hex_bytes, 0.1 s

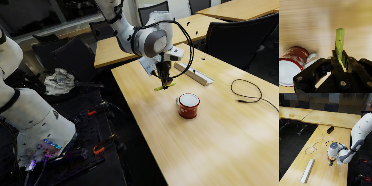R 58 450 529, 0 100 0, -30 0 95, 16. Camera 558, -12 67 74, 99 17 0

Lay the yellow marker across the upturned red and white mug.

7AA77A7E27F8800893FFA
